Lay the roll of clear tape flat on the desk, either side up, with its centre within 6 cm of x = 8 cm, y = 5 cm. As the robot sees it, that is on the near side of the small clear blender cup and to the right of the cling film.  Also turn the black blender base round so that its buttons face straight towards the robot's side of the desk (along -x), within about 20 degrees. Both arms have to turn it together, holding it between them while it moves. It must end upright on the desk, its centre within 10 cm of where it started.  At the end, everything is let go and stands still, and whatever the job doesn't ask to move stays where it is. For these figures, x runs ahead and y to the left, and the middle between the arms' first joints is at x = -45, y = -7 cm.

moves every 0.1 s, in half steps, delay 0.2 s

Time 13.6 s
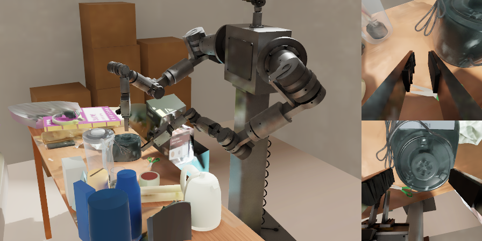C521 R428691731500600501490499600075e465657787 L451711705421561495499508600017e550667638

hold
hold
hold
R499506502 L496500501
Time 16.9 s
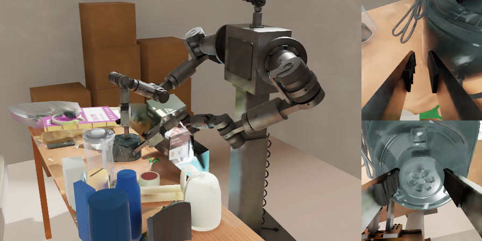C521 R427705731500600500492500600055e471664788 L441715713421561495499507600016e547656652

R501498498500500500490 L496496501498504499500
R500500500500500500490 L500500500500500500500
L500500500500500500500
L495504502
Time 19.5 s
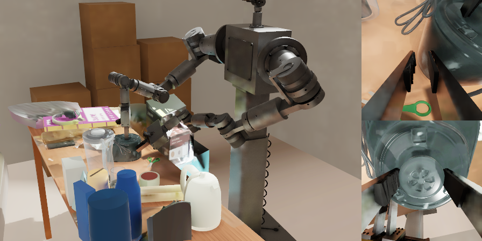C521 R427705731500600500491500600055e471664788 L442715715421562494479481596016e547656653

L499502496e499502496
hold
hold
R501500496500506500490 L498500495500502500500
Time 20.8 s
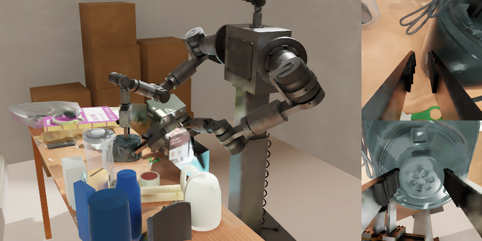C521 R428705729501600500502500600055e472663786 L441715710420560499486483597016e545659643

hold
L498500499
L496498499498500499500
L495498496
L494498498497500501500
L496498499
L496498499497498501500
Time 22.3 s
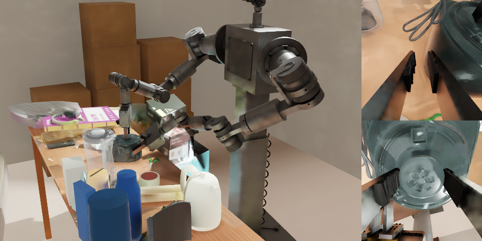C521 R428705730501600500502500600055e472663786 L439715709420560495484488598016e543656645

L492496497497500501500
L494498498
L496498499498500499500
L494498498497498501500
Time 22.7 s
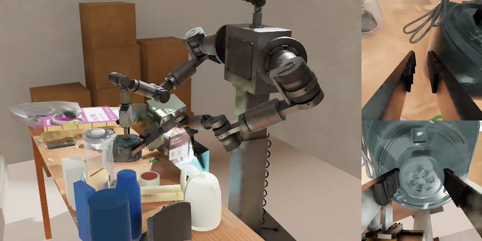C521 R428705730501600500502500600055e472663786 L438715708420560494484489598016e542654646

L494498498
L496498499498500499500e492488504
L496498499e492484505
L496496499
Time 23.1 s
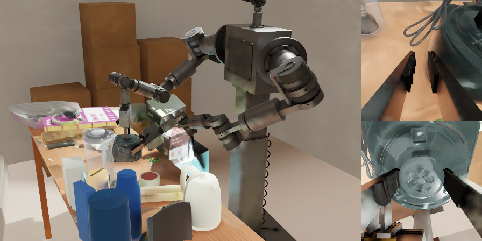C521 R428705730501600500502500600055e472663786 L437714708420560492484491598016e542653647

L497500501
L497500503
L498500506
L498500506
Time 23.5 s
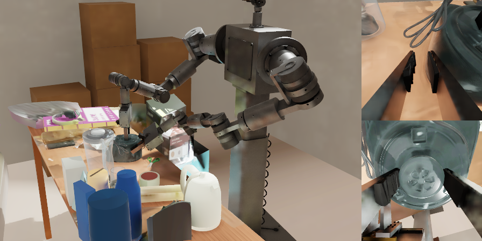C521 R428705730501600500502500600055e472663786 L437714708420560492484491598016e541652648

L499500504
L499500504e495486509
L499500504e494484511
L496496505
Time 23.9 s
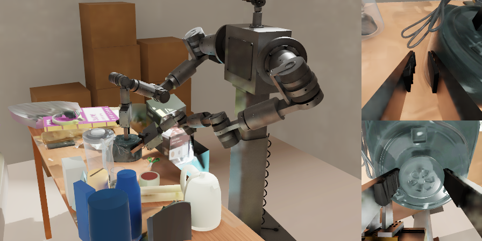C521 R428705730501600500502500600055e472663786 L436714709420560492484491598016e542652649

L500500500
L500500500
L498500499
L501498498
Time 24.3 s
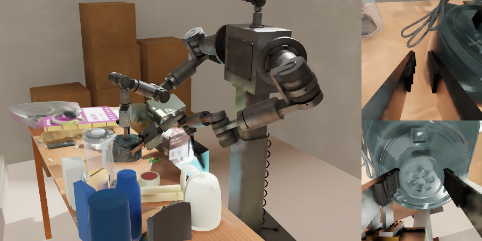C521 R428705730500600500502500600055e472663786 L436714709420560492484491598016e541650649

L503498497
hold
hold
hold
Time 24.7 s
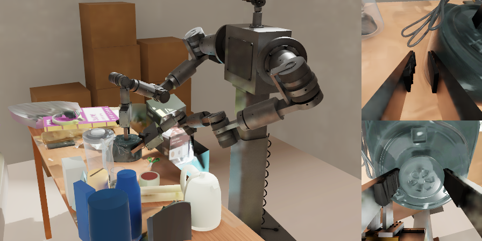C521 R428705730500600500502500600055e472663786 L437714709420560492484491598016e540651648

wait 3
R501500496500504500490 L497500497497502501500
R502500494500510500490 L496500494497504501500
R503500492500514500490 L493500489497508501500
R504500489500516500490 L490500486497512503500
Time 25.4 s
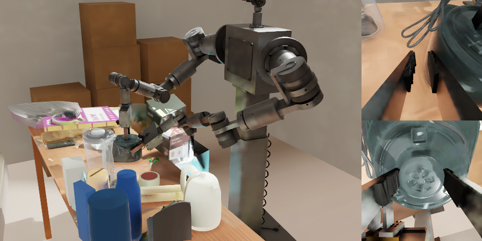C521 R428705729501600500504500600055e473663786 L436714708420559492485492598016e540651647

R505500487500518500490 L489500483497514503500
R505500485500520500490 L489500483495514502500
R503500486499522502490 L489498483495514502500
R500500500500500500490 L500500500500500500500
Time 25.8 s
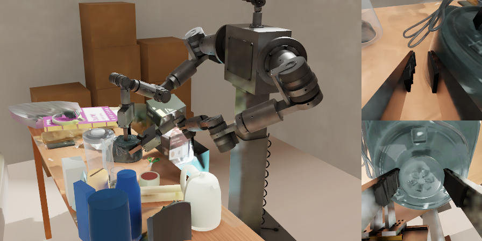C521 R429705728501600500515500599055e474662784 L434714706418558498494494600016e537652639

R500500500500500500490 L500500500500500500500
R495502496501514503490
L498500495
hold
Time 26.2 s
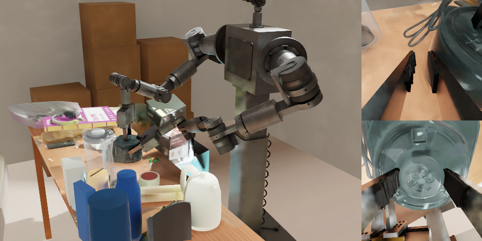C521 R429705727500600500522500598055e475662783 L434714705418557501498495600016e535652636

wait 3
R500502500498500499490
R501502498 L499498502
R501502498
R500502494500506500490 L496500499499502502500
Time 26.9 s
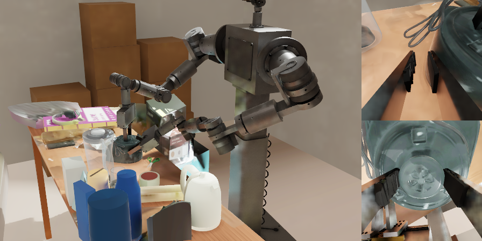C521 R429705726500600500523500597055e475662783 L434714705418557501498495600016e535652635

R503500492500510500490 L495500496497506501500
R503502486498518499490 L493500491497512501500
R504502484498522499490 L488498485497514503500
R503506469496538499490e518490475 L485498484494516504500
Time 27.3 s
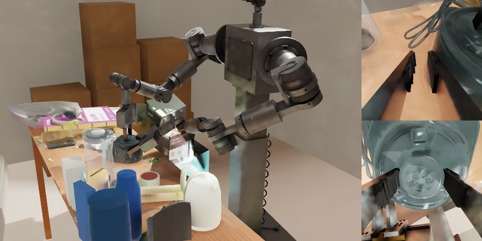C521 R430705727500600501525499597055e475662782 L433714704417556504502496600016e534652633

R503506467496538501490e518490473 L484498486494516504500
R502510454496560501490e524484464 L484500486496516505500
R505506463496540501490e519488471 L485500488494518504500
R503506463496532501490e520490475 L493500491496508501500
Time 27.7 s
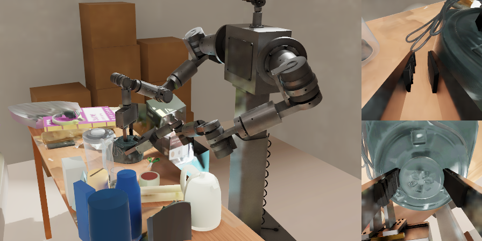C521 R430705725500600501539499592055e477661780 L430713702417554512514500599016e532652624

R504510442491570501490e532484458 L486500493495518502500e488492468
R514504461494536498490e520490473 L484498490496516505500
R515504478497520497490 L490500492497508503500
R511512459494542498490e520488473 L488494504497518503500e490492475
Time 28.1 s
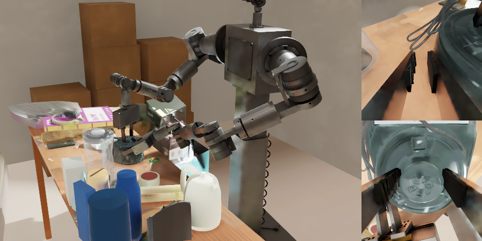C521 R430704723499600502551499586055e478660778 L428713700417553517522503598015e530651619

R508502479498524499490 L488492509497522503500e491490473
R508504471496526499490e516492480 L480490501494526506500e487486465
R507506464494530500490e518490479 L485496488496510505500
R500500500500500500490 L500500500500500500500
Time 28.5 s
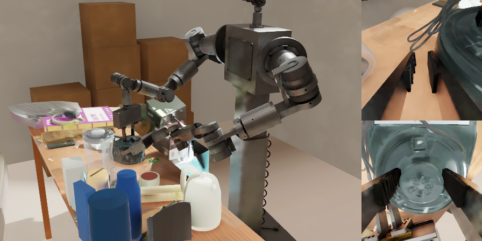C521 R431705721500600501565499576055e479659776 L425713698418552524531506595016e530651615

R500500500 L500500500500500500500
L499500504
hold
hold
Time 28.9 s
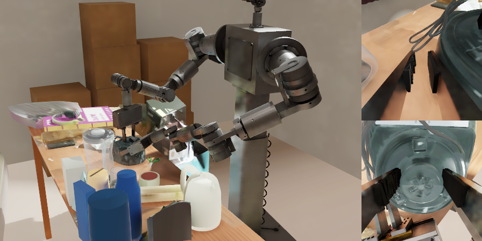C521 R432705721500600502565498576055e480659776 L425713699418551526534506594016e529650614

hold
L499502502
L501502503
hold
hold
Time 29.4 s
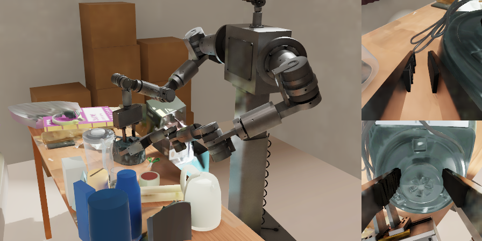C521 R432705721500600502565498576055e480659776 L425713699418551526534507594016e529650614

hold
hold
L499500502
L501500503
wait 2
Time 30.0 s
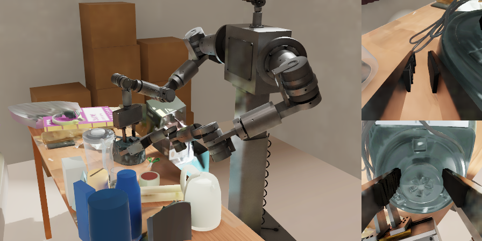C521 R432705721500600502565498576055e480659776 L425713699418551526534507594016e529650614

hold
hold
L501500503
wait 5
R500500500500504500490 L497500501500504500500
R500500500500506500490 L497500503500506500500
R501500498500510500490 L493498502500510500500
R501500498500514500490 L490498503500512500500
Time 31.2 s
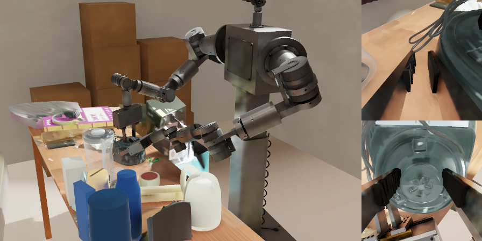C521 R432705722501600502566498575055e480659776 L425713700419551527535506593016e529650613

R500500500500516500490 L489500502500514500500
R500500500500516500490 L488500504499516502500
R501500498500516500490 L488498504499516502500
R501500498500516500490 L488500504498514499500
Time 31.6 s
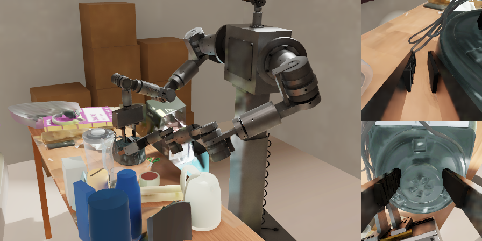C521 R432705722501600502574498568055e481659775 L423713701422551535544506589015e528649611

R501500498500516500490 L488500504498514499500
R501498498500516500490 L488498504499516502500
R501500498500514500490 L490498505500514500500
R501502498499512502490 L490500503500512500500
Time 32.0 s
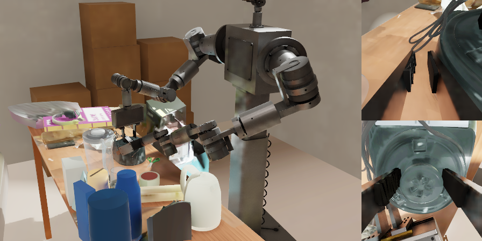C521 R432705721501600502582498558055e481659774 L421713702427552544555507583015e527647610

R500500500499510502490 L492500504499510502500
R500500500500508500490 L495502502500508500500
hold
hold
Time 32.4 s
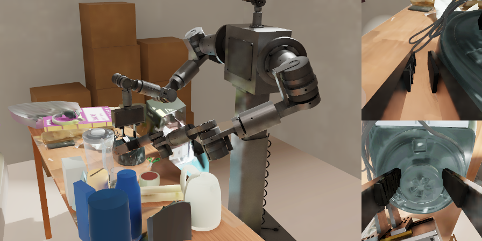C521 R432705721501600502586499551055e482659774 L419713702431551551562506578016e527646611

hold
hold
hold
hold
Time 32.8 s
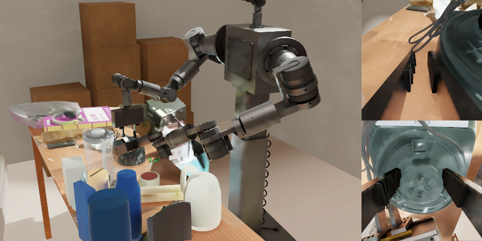C521 R432705721501600502587499550055e482659774 L419713703431551551563506578016e527646611

R500500500500500500522
R500500500500500500522
R500500500500500500513
hold
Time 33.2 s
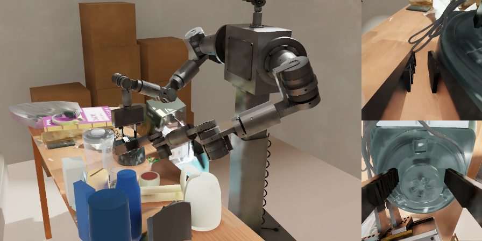C521 R432705721501600502587499550070e482659774 L419713703431551551563506578016e527646611

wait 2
R500492500 L505494493
R500482500 L507490486
R497458503 L528482470493506502500
R495438509498496499500 L550476456485510501500
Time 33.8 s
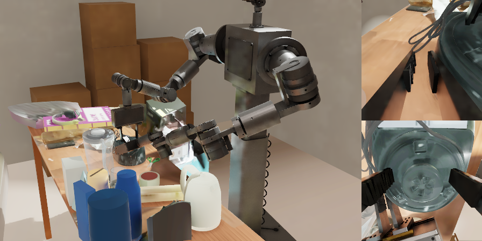C521 R432703721501600502587499550076e482658774 L420713702432551552563506577016e526644608

R478440543490476503500 L570480449476518502500
R459452577483460507500 L583488447469526504500
R447474583481456506500 L585512460465530502500
R438488577479454505500 L581532476463530502500
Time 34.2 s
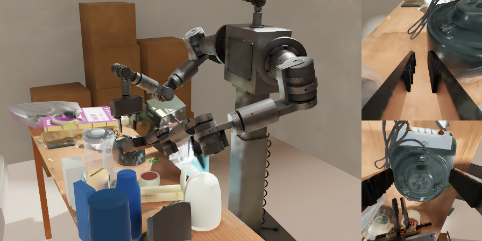C521 R429692728500600496579503561076e478658777 L433709693437558551571517568016e521632594

R425512560479456505460 L571532521470524502500
R415532546480456508460 L567526561476520502500e483470570
R417542534481454506464 L562522582480518501500e488484585
R420546526479454505476 L556520586485514501500
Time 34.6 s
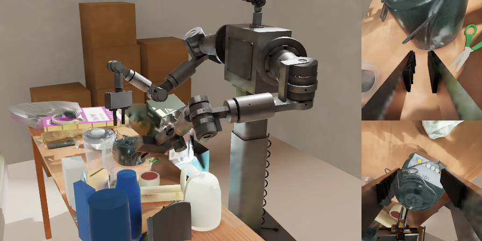C521 R414691741499598480552518583046e468663793 L450715693446569547582533547016e516616596

R435550502479454505491 L538514588487512502500
R452554480482454504500 L523510589489510502500
R466556464482454504500 L505504585491508501500
R475560453479454505500 L493500583494506500500
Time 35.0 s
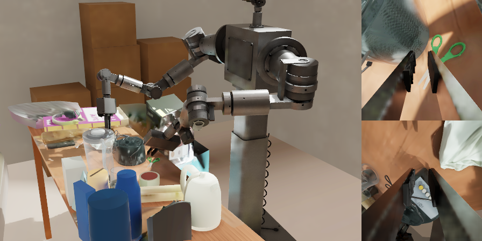C521 R399702743505594465518533592018e461662803 L460719712450574544586538535016e515612616

R498552440483464505500 L485496582495506502500
R520544433489472502500 L482496579495506502500
R527534442491480501500 L485494565496504501500e536496590
R524524451494488500500 L487494555e538498582
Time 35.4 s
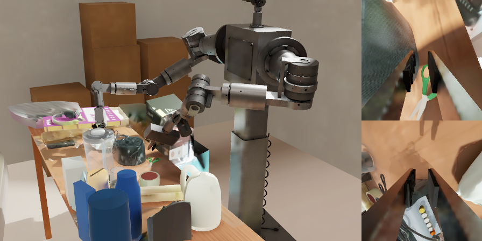C521 R396714732514589456489546588017e456657802 L458720729451576542587539529016e520608640

R516516468496492501500 L493498538500502500500
R511508483497494501500 L494496523
R505504493 L496498511
L499498504
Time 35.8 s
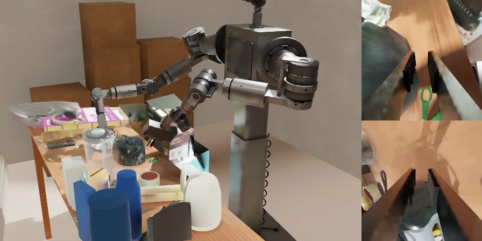C521 R400719723518587454481549585017e457655798 L456719739452577542588540527016e526607656

hold
hold
hold
R504504499 L496504499498500499500
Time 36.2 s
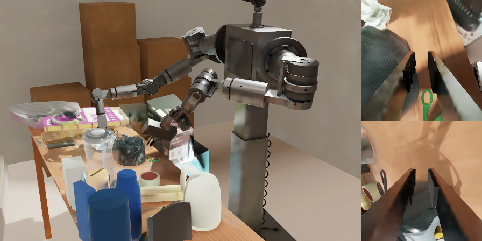C521 R401719722518587454480549585017e457655798 L456719739452577542588540527016e527607657

R510508502498498499500 L493508495
R519516505496496501500 L488514491
R523522506493496502500 L482520485496500499500
R521516506 L483514488
R517506506 L489506496e487536465
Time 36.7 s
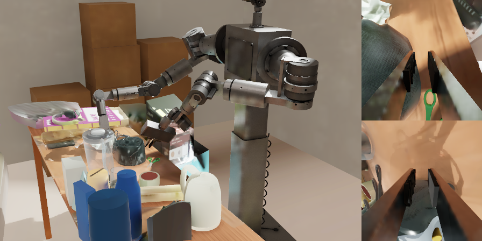C521 R404721723519586452478552583017e459658799 L453721738452578541588540526016e527610657

R511502504 L492502497e486532463
R508502503 L497502497
hold
hold
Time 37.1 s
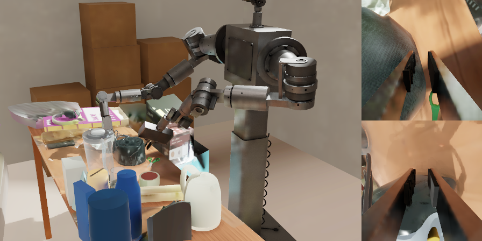C521 R407723724519585451477552582017e462663800 L451722736453578540588540526016e526616653

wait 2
L500500500503500499500
R500500500499500497500 L498500499
hold
Le498512489
